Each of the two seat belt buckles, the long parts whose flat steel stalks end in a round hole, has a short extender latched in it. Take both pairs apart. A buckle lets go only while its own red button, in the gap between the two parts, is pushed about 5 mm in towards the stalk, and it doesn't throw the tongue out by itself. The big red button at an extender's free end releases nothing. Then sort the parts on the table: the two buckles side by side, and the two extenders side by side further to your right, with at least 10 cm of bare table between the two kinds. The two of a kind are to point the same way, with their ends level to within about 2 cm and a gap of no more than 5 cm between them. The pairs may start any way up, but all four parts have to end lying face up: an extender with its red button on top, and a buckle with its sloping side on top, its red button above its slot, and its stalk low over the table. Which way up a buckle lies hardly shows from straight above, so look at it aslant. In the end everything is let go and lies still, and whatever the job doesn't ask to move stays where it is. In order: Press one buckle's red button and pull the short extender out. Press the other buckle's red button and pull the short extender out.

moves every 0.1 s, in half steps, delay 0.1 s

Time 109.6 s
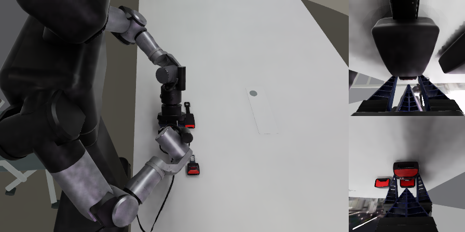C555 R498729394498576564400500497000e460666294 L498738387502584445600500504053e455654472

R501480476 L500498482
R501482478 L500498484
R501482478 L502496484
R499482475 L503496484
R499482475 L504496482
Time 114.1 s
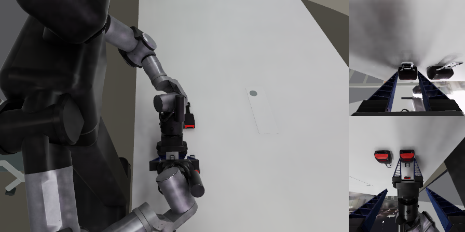C555 R500708348498577564400501496103e448646263 L498738351501584445600500503053e465663446

R499500487 L504500501
R501500488 L504500501
R501502488
R501502486
R499502487
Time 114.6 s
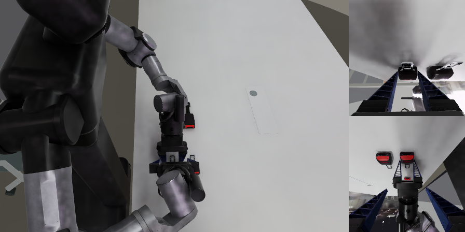C555 R500708346498577564400501496103e448645262 L498738350502584445600500503053e465663446

R500500492
R499500496
hold
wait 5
L500500500500500500515
L500500500500500500516
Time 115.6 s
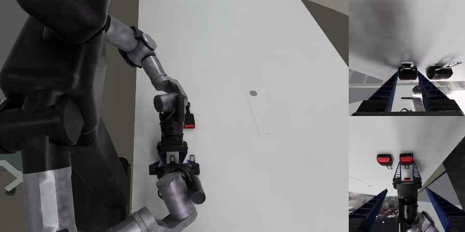C555 R500708345498577564400500496103e447645262 L499738351502584445600500503054e465663446

L500500500500500500513
hold
hold
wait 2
L498482508
L498466516
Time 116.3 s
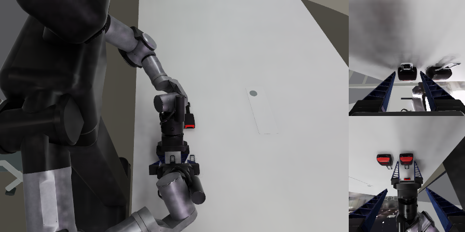C555 R500708345498577564400500496103e447645262 L498737352502584446600500503068e465662448

L501442525
L499424531
L500424527498502498536
L500432520498502498536
L499448514500500500521
